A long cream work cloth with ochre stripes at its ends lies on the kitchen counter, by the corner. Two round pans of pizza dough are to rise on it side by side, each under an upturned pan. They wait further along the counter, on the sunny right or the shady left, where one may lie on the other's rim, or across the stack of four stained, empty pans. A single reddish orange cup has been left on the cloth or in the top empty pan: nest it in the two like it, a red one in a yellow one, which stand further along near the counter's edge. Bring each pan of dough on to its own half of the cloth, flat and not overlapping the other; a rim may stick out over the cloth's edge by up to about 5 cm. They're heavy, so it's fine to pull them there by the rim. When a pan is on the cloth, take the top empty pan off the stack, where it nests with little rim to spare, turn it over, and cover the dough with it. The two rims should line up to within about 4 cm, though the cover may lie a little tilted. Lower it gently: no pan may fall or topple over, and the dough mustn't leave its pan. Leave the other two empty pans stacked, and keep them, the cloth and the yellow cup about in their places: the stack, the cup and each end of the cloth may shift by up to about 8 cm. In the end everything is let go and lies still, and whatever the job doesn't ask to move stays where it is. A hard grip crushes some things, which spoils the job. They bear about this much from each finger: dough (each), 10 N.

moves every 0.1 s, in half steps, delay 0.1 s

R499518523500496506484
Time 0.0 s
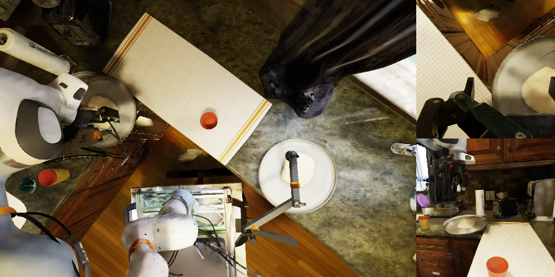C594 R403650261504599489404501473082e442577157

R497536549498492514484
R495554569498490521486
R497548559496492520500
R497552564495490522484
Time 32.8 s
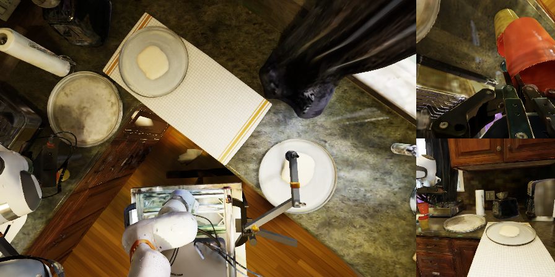C594 R317666218446583484507486401004e436578151

R441500480
R449500487499502502496
R454502491
R457502493
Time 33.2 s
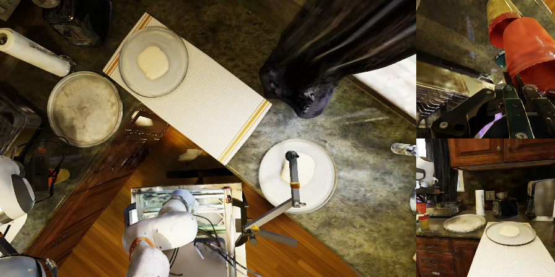C594 R310666214445582482509485402004e434578155

R463502495
R468500498499502502496
R472500499
R472500499
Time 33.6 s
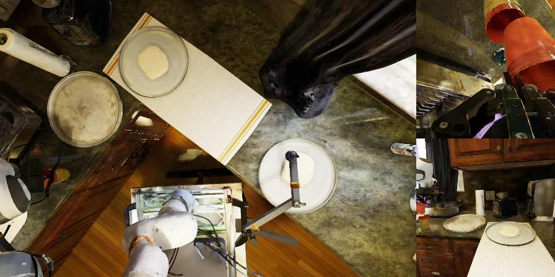C594 R305667212446582481510485402004e432577159

R472500499
R476500501
R484500502
R489498506
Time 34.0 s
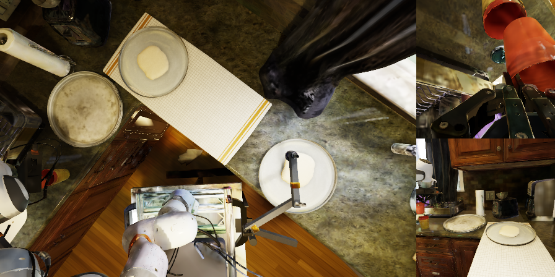C594 R303667211446582481511484402004e431577162

R492498508
R492496508
R493498506
R494498504
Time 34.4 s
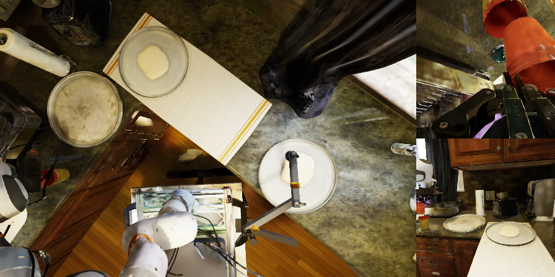C594 R302667212445582481510484402004e431577163

hold
hold
hold
hold
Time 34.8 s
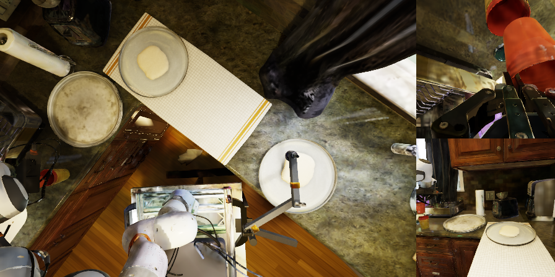C594 R301667212445582482509485402004e431577163

hold
hold
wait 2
R496526505
R489550511
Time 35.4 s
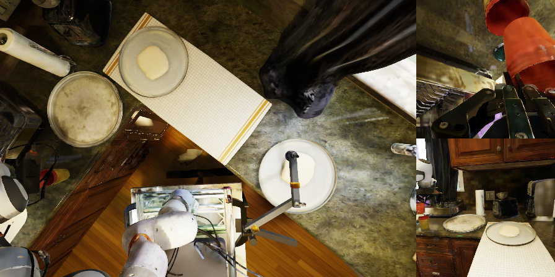C594 R301667212445582483509485402004e431577164

R489580511
R491596505
R495582502
R496572498
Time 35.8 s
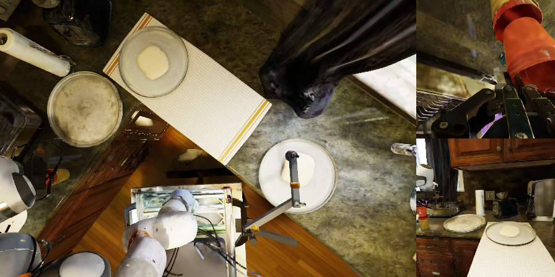C594 R299676214445582483507485401004e428578171

R499560497
R502554496504494502496
R503548497504494500496
R505540498504496500496
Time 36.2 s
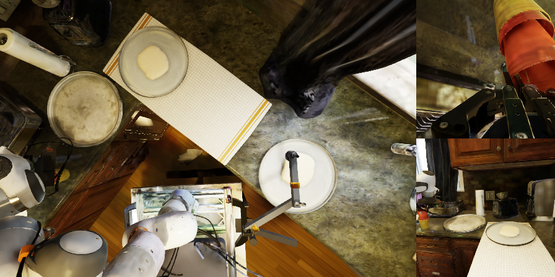C594 R299685214445581482507484402004e426579179

R505534498
R507530499
R508528497
R508526497
